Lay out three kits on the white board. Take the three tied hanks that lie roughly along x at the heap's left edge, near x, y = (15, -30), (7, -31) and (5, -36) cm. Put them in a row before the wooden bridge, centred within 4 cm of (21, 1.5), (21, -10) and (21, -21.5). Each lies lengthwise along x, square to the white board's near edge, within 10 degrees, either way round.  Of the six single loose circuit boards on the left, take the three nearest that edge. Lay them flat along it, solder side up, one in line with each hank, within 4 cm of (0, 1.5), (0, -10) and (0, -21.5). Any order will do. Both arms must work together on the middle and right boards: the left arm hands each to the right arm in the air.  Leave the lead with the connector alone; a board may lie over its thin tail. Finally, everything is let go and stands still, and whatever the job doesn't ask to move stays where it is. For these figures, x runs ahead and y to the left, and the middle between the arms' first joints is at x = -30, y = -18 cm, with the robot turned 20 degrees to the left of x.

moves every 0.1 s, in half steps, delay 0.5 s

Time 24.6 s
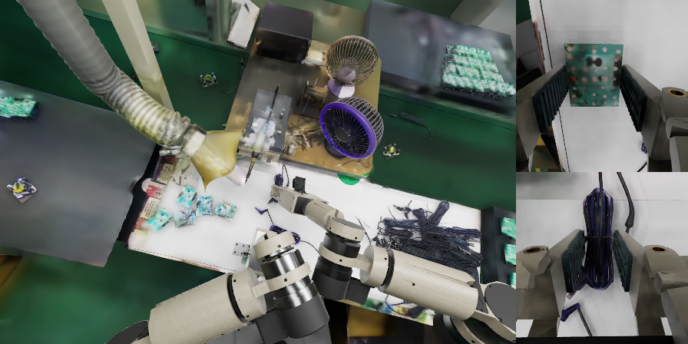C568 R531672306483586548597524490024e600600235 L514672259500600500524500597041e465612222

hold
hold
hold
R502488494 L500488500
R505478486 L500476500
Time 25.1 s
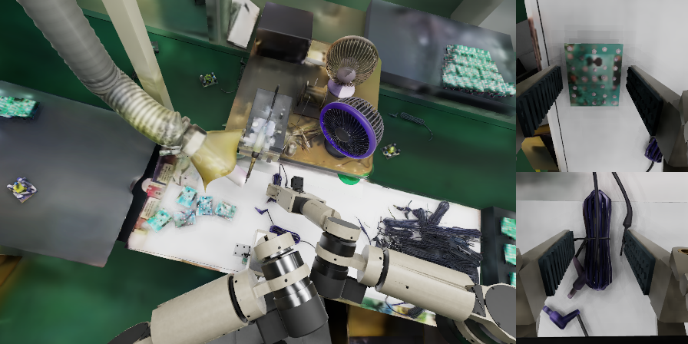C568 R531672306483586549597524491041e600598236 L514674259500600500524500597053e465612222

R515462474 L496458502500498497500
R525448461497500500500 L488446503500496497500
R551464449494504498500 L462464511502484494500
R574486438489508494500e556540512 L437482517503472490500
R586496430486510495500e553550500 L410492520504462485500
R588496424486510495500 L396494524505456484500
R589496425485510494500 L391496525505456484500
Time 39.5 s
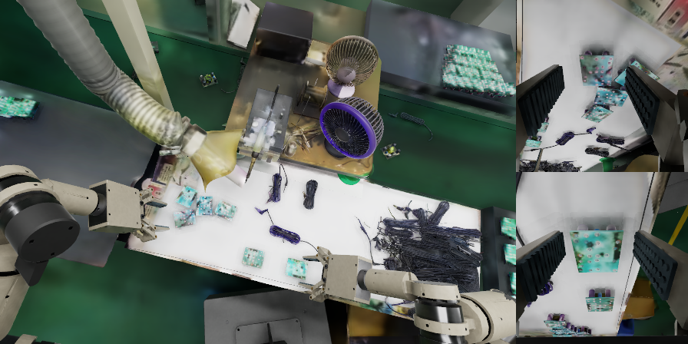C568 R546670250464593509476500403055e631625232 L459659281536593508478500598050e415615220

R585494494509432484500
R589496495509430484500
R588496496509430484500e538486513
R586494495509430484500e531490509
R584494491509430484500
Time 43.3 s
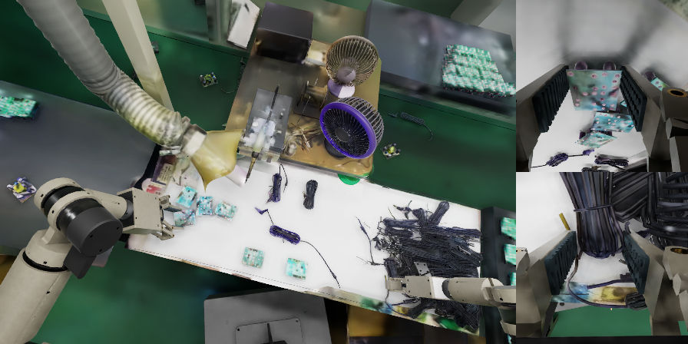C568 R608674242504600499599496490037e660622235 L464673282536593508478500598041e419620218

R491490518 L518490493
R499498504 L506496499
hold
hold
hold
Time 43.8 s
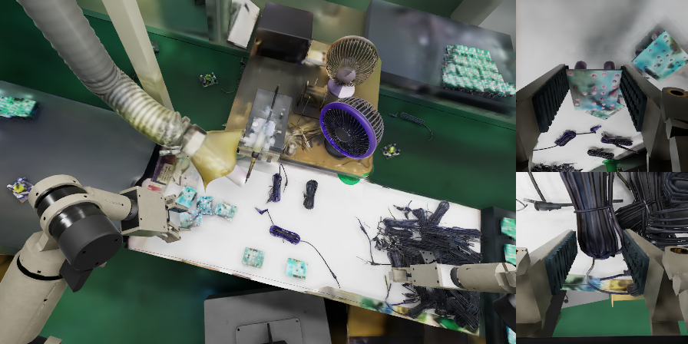C568 R604664249504600499599496490037e655618240 L472662279536593508478500597042e422618220

R492500514500504503500 L515498494500502500490
R484500528501508506500 L530498487500506500490
R468500559502516514500 L562498474500516500490
R454500583503522520500 L589496465500522500490
R448500599502526521500 L607494458501526498490
R441500608500528523500e474494508 L616494452500528500490
R447508600502524521500e468500503 L619496452498530499490e584494508
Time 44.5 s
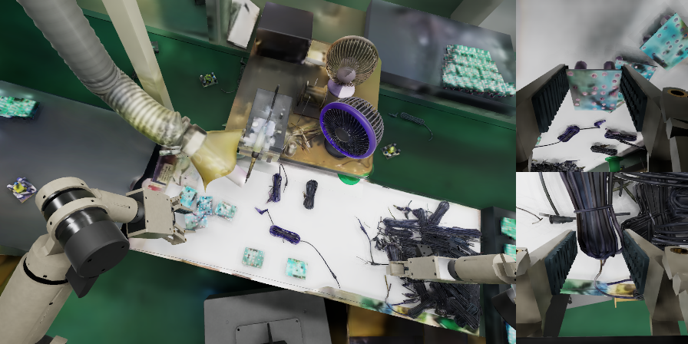C568 R602664252501600500599499487037e654616242 L476662278536593508480500598042e426618221

R449516587500522520500 L619494455498530499490e582486507
R469532557500512510500 L611494456500528500490
R487546528500504503500 L600494460503526500490
R494538511 L569496472500516500490
R499522502 L542496481500510500490
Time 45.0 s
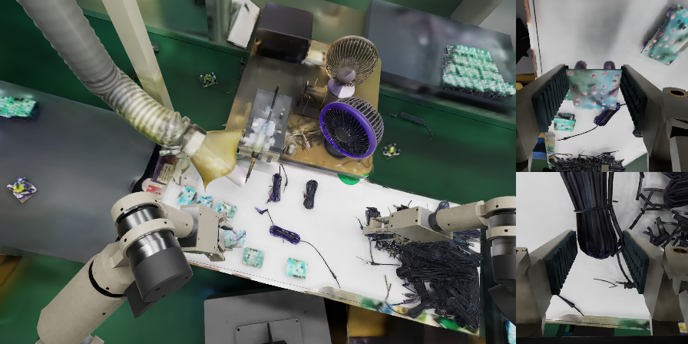C568 R588665278481598503592519465037e651614244 L504661267537593498504500600042e440617223

R500510500500500500518e492512491 L520498493e499486512
R500502500500500500518e490510493 L506498499e486488512
R497498498500500500513 L496500502
hold
hold
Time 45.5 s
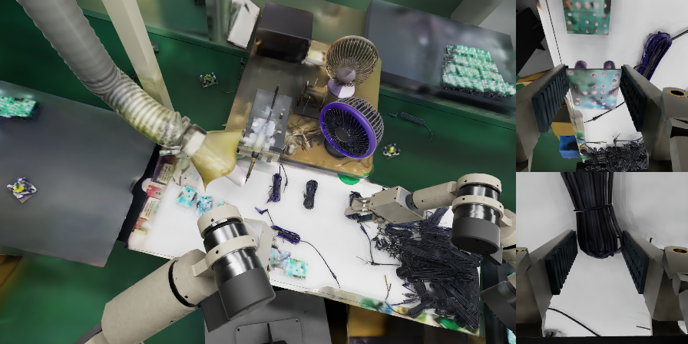C568 R583673287476597505588524459037e647615244 L526660258536593491523500597042e454613224

hold
hold
R503486500
R508470499
R504454495499506502500
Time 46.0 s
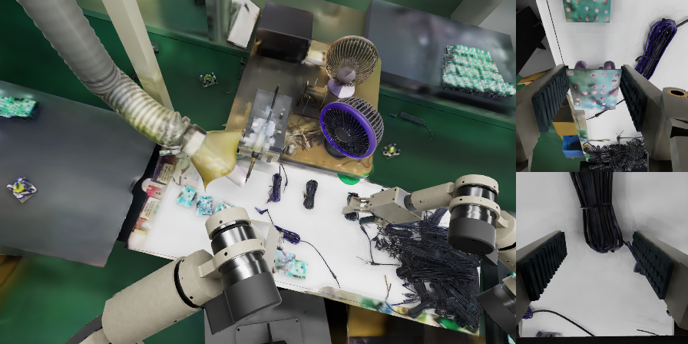C568 R583673287476597505588523459053e646616243 L527659257536593491524500597042e454612226

R498444489498510503500
R472458474492528507500
R448474463487546508500e451518485
R432476451483556510500e434524478
R418474443482564511500
R416476442480566510500
R419476441482566511500
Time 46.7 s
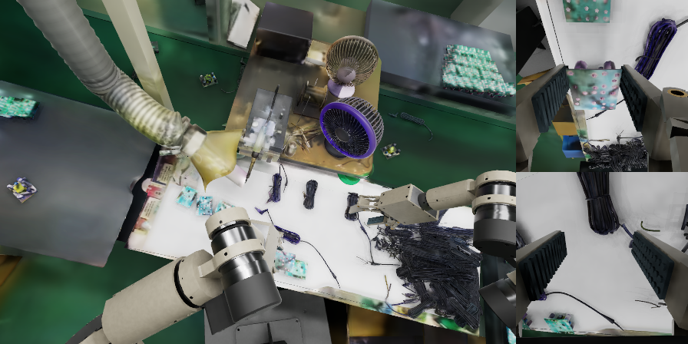C568 R582662284475597505582524448053e644615243 L527659257536593491524500597042e454612226

R419474441482566511500
R417476440480564513500
R421484442482560511500
R423492442483556510500e458498473
R445498456488538506500e485494494
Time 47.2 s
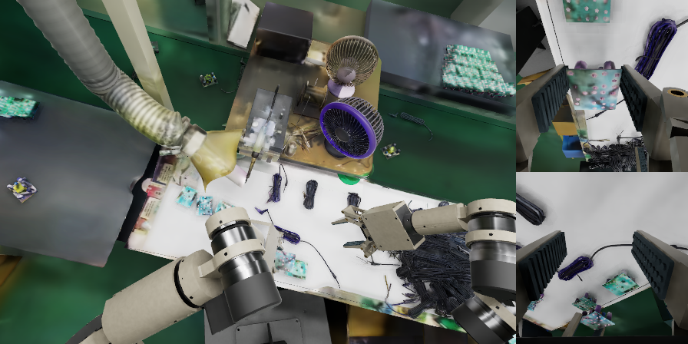C568 R562656270469595505533516407053e628619237 L527659257536593491524500597042e454612226

R471502475493520502500
R486500489497510500500
R495500496
hold
hold
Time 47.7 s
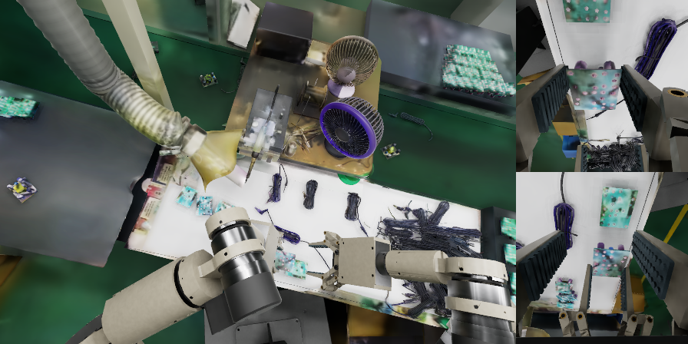C568 R542653255464593508480501402053e614621228 L527659257536593491524500597042e454612226

hold
R490508503
R482518504
R476526505e514494515
R470532507e514490521
R480526510
R488516503
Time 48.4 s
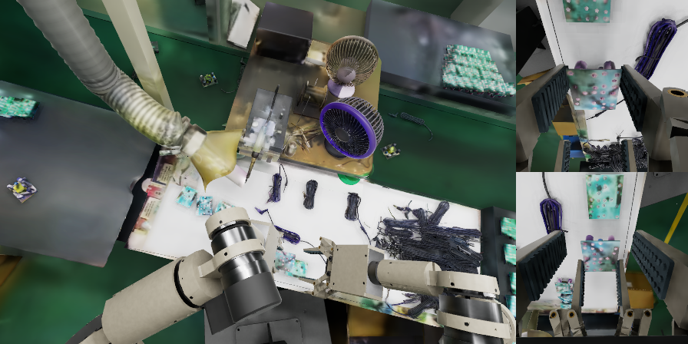C568 R539653254464593509476500403053e613620228 L527659257536593491524500597042e454612226

R494508501502500501460e510496510
R500502500502500501460e512496511
R503500502500500500460
R500500500500500500460
R500500500500500500460
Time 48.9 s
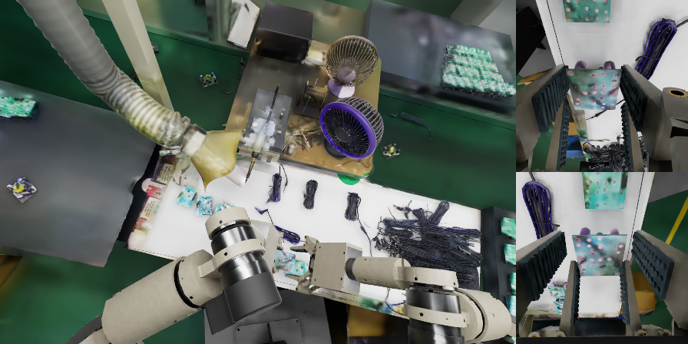C568 R533660256464593509476500403053e614619230 L527659257536593491524500597042e454612226

R500500500500500500460
hold
hold
hold
hold
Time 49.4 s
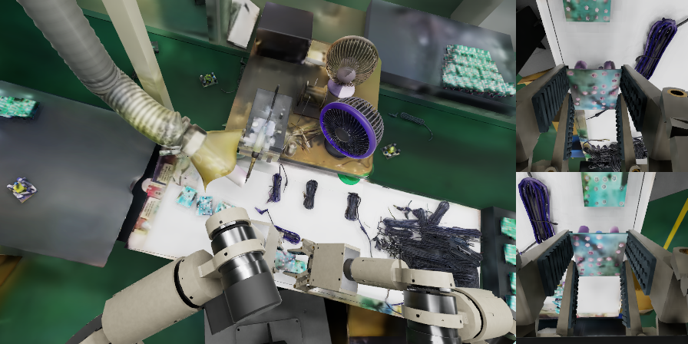C568 R533660255463593509476500403042e615619231 L527659257536593491524500597042e454612226

L500500500500500500516
L500498500500500500516
L500498500500500500514
Re506492512
Re510490517 L486494505
L472488507
R514502495 L445478513
R527504491 L423468519
R560508483e559518512 L411466525
R586510475e581528506 L405468526e429484514
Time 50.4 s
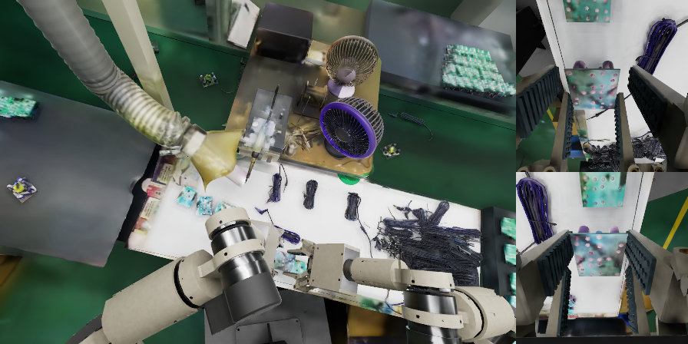C568 R533660255463593509476500403042e617619232 L526659258536593491524500597055e452611226

R607514471 L431478518e447486510
R615514464 L456486512
R607522465 L481492506
R596530470 L496498502
R563542480
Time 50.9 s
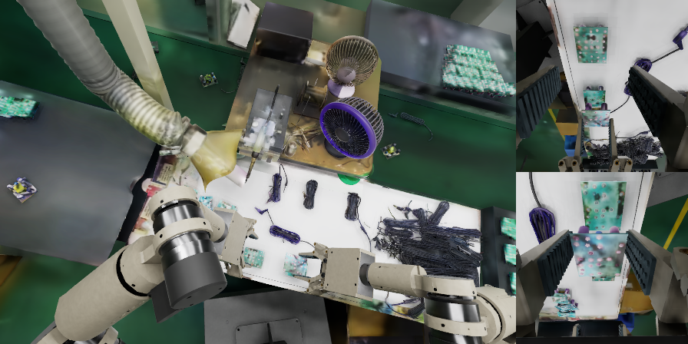C568 R545661252463593510476501403042e627623231 L505651262537593491524500597055e442610228

R532552487e537526455
R514540488e513520462
R503524490
R499510494498498499514
R499502494498498499513
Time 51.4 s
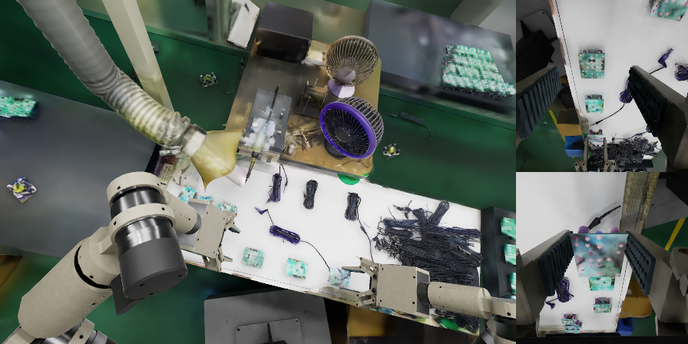C568 R571667246463592510475501403041e646632224 L500650264536593492524500597055e436608229

R498498496499498502512
R498500496e498502496
R499500494e495502496
R498500493
hold
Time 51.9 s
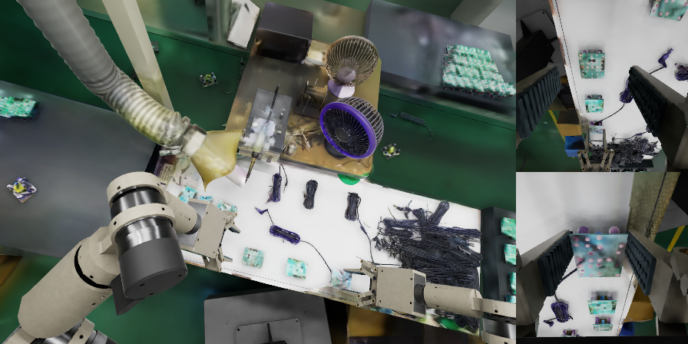C568 R573673245464593510475501403050e650636218 L500650264536593492524499597055e436608229

hold
hold
hold
R504488498
R510476497
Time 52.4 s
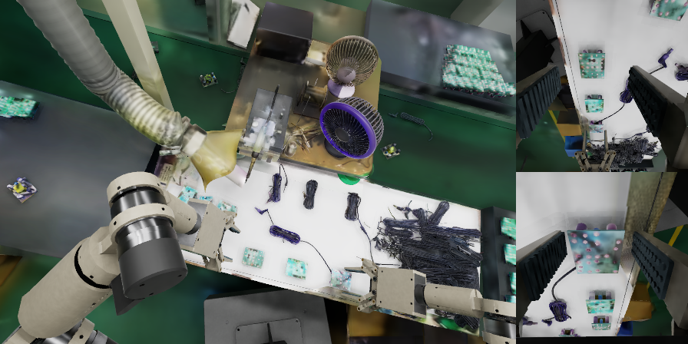C568 R573673244463593509476500403053e650636218 L500650264536593492524499597055e436608229

R520452497
R531430496
R540426500e473492519
R546428505e474490521
R532448501
R519468504
R506486499e467504490
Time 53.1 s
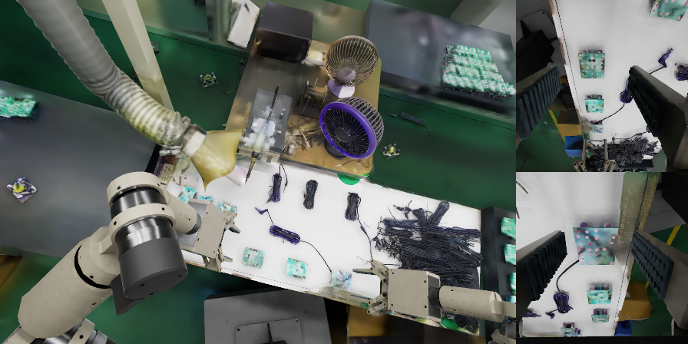C568 R577663243464593509476500403053e648635220 L500650264536593492524499597055e436608229

R498496499
hold
hold
hold
hold
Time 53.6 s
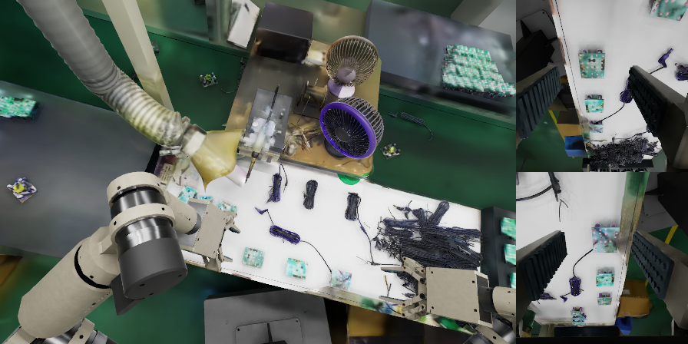C568 R585652244463593509476500403053e640634222 L500650264536593492524499597055e436608229

hold
hold
hold
hold
hold
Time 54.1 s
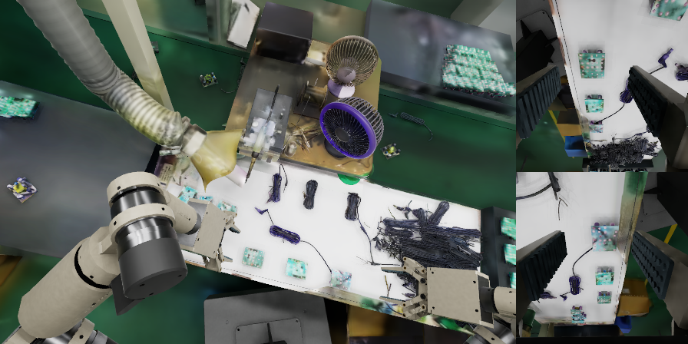C568 R585652244463593509476500403053e639634221 L500650264536593492524499597055e436608229

hold
hold
hold
hold
hold
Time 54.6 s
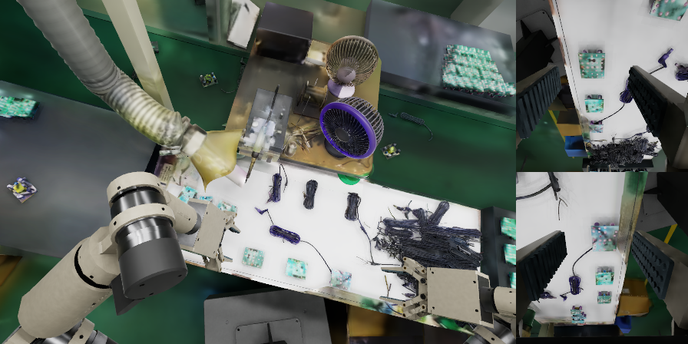C568 R585652244463593509476500403053e639634221 L500650264536593492524499597055e436608229

done
